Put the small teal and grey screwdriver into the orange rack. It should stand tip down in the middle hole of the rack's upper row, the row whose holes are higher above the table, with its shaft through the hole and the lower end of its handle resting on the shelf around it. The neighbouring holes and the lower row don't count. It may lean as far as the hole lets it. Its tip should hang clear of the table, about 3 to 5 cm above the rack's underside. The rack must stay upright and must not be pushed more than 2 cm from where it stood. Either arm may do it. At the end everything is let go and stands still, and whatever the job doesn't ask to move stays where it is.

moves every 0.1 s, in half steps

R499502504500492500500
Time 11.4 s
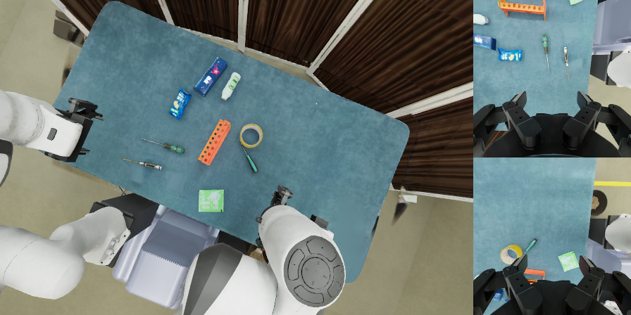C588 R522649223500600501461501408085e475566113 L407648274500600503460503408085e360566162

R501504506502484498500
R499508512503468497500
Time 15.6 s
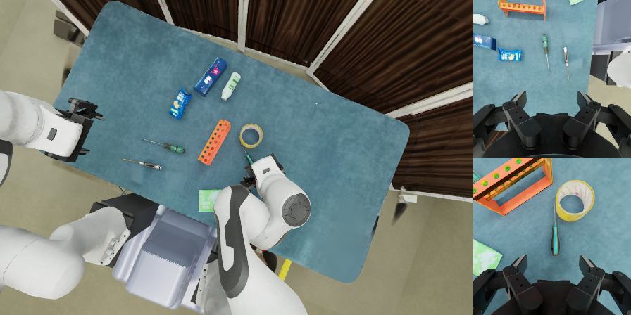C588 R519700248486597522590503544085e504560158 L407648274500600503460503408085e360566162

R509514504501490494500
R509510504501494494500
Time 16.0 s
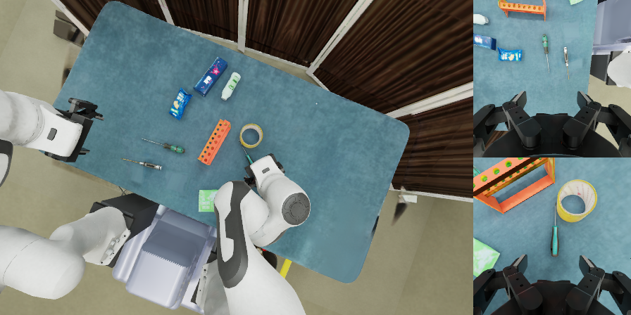C588 R519702248486597522588502548085e503560161 L407648274500600503460503408085e360566162

R508504500
R506504499
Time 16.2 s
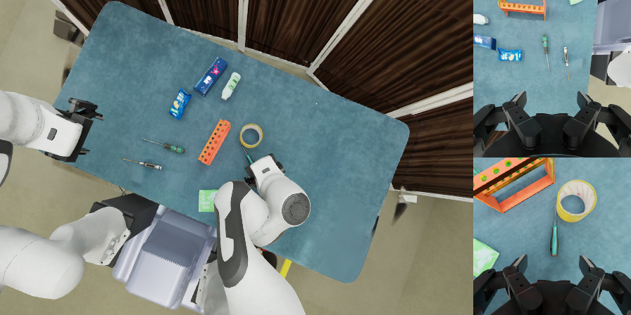C588 R519702248486597522588501548085e503560161 L407648274500600503460503408085e360566162

R506504499
R502502500
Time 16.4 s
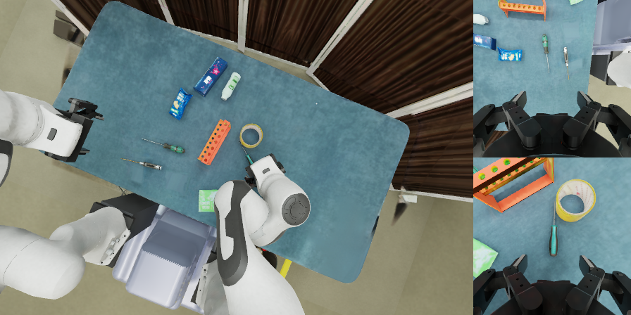C588 R520702248487597522587500549085e502560161 L407648274500600503460503408085e360566162

R502502500
hold
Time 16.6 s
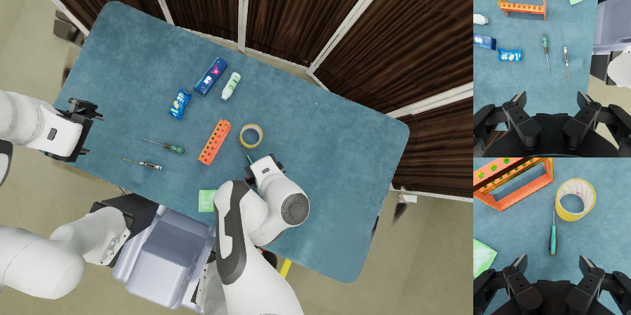C588 R520702248488597522587500549085e502560162 L407648274500600503460503408085e360566162

hold
hold
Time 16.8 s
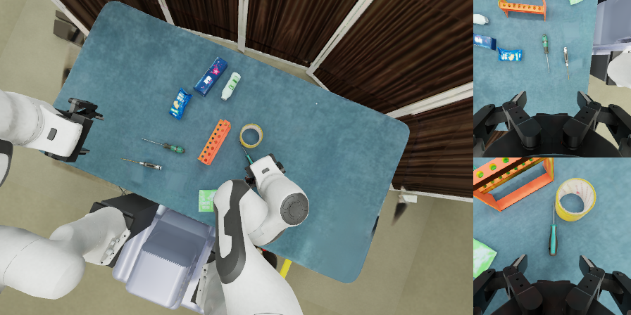C588 R520702248488597522587500549085e501560162 L407648274500600503460503408085e360566162

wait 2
R497510503
R494522507
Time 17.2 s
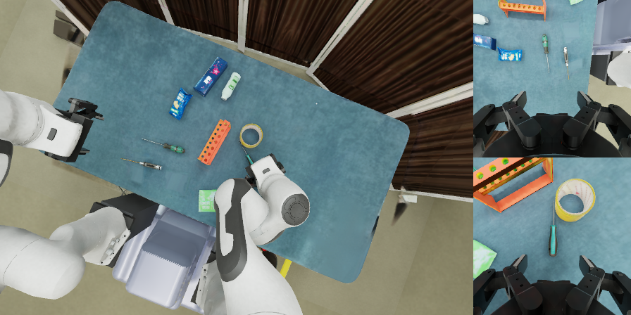C588 R520703249487596523588501548085e500560163 L407648274500600503460503408085e360566162

R494540511498500498500
R493552515495500495500e345534615
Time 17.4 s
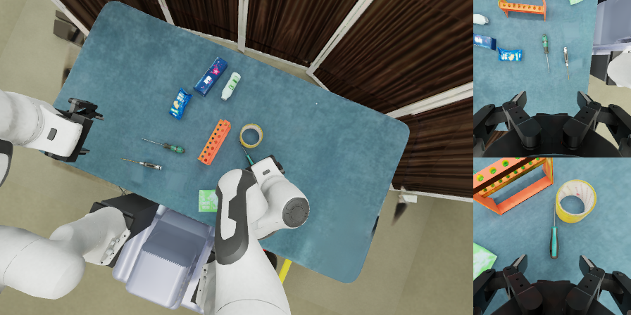C588 R519704249486596526588501547085e494561168 L407648274500600503460503408085e360566162

R496566520493498492467
R497574514491498494467
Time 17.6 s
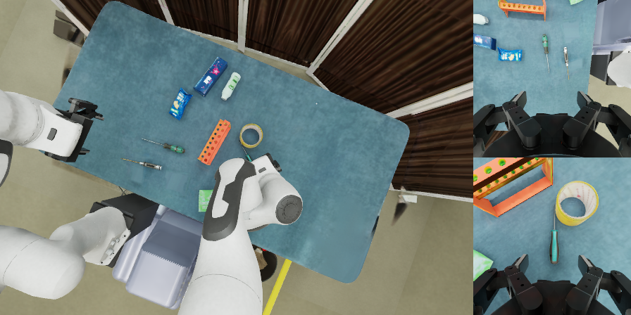C588 R517708251488596526588499547077e484563175 L407648274500600503460503408085e360566162

R505566507490498498470
R507556508492498500479
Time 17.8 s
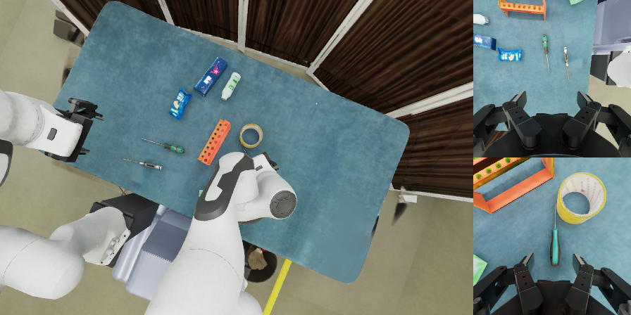C588 R517711251489597524588498547064e478565180 L407648274500600503460503408085e360566162

R506546510495500503488
R501538513
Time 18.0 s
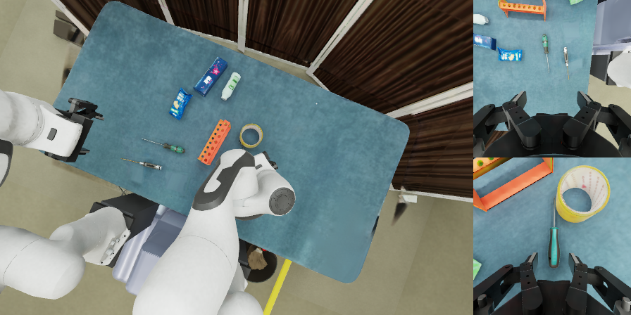C588 R518715251490597523588498547052e474568185 L407648274500600503460503408085e360566162

R500532510e500522537
R498530510e505518532
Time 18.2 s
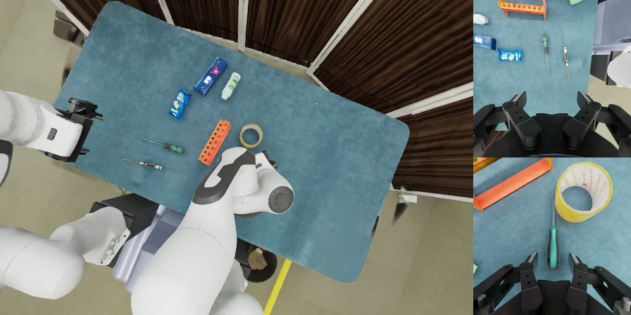C588 R518717252490597522588498547052e473570187 L407648274500600503460503408085e360566162

R496528509
R498526508
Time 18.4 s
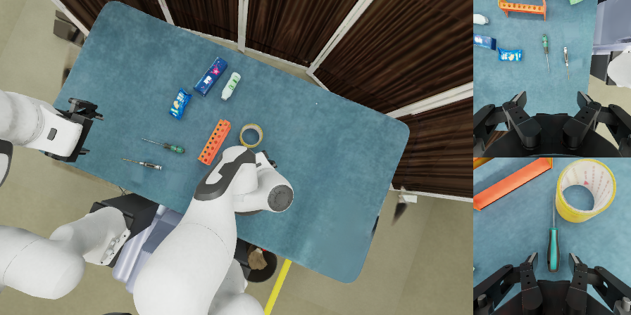C588 R518719252490597522588498547052e473571189 L407648274500600503460503408085e360566162

R498522508
R497520505
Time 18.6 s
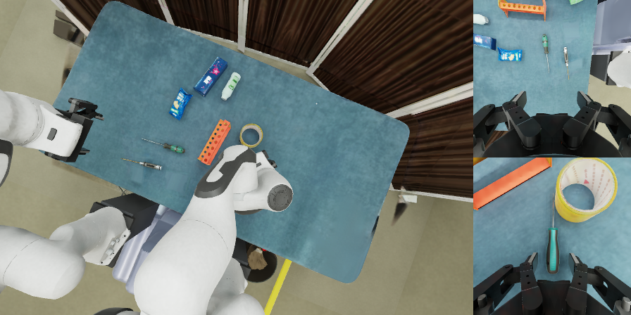C588 R518720253490597522588498547052e473572190 L407648274500600503460503408085e360566162

R494518507
R495516505
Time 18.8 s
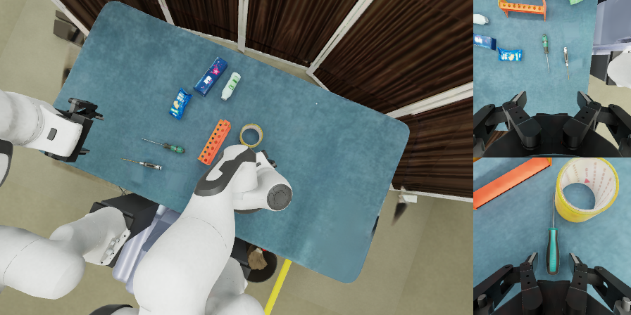C588 R518720253491597522588498547052e473572190 L407648274500600503460503408085e360566162

R495512505
R497510503
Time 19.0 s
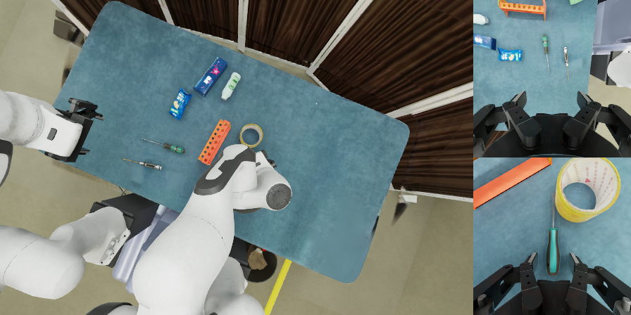C588 R518721253491597522588498547052e472573191 L407648274500600503460503408085e360566162

R497508503
R497508503499500506500
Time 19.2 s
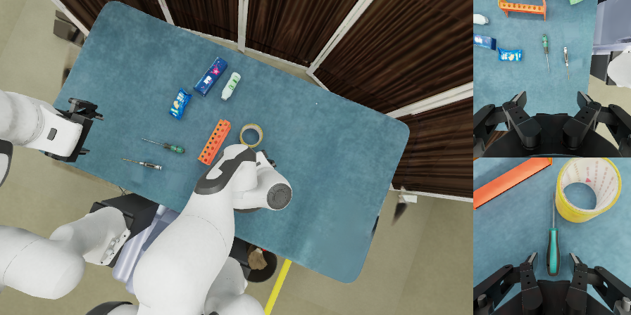C588 R517721253490597522588498547052e473573191 L407648274500600503460503408085e360566162

R497506503
R500504502
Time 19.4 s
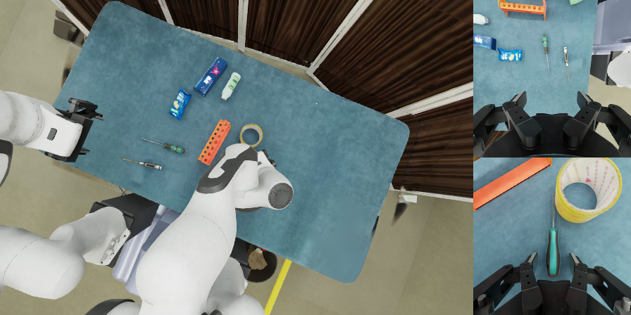C588 R517721253489597522588499547052e473573192 L407648274500600503460503408085e360566162

hold
hold
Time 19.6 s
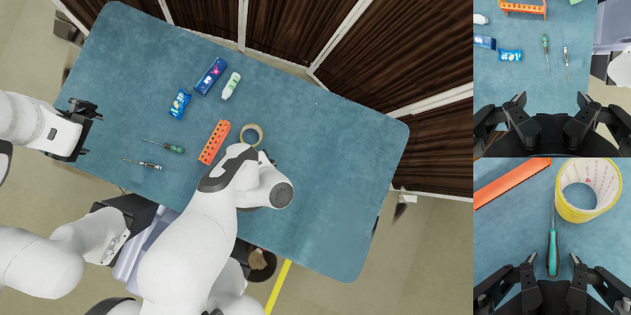C588 R517722253488597522588500547052e473573192 L407648274500600503460503408085e360566162

hold
hold
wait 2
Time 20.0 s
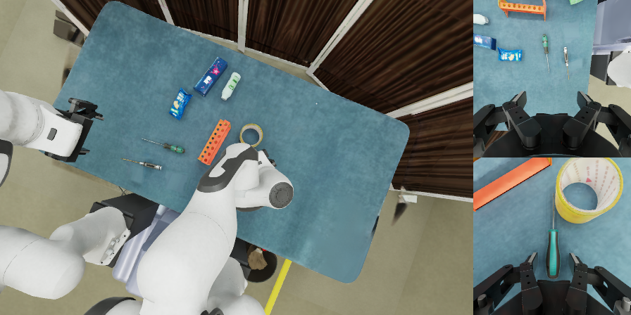C588 R517722253488597522588500547052e473573192 L407648274500600503460503408085e360566162

R500500500500498500460
R500500500500498500460
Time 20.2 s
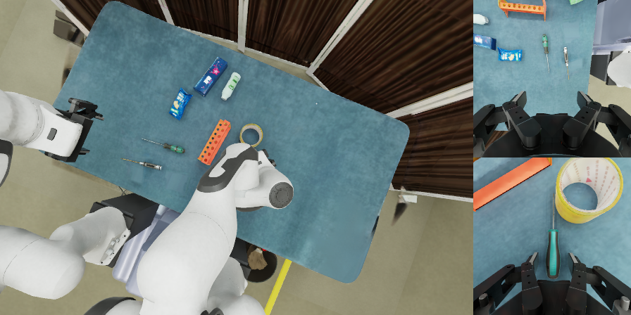C588 R517722253488597522588500547044e473573192 L407648274500600503460503408085e360566162

R500500500500498500460
R500500500500500500460
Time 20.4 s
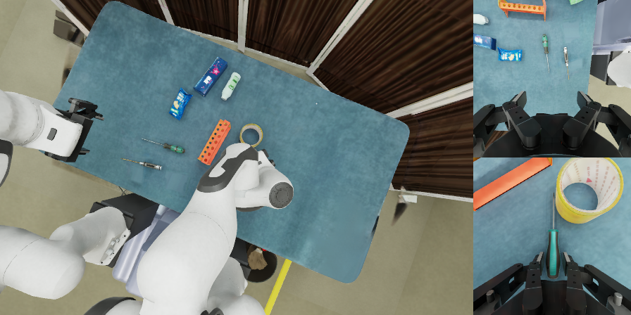C588 R517722253488597522588500547027e473573192 L407648274500600503460503408085e360566162

R500500500500500500469
R500500500500500500476
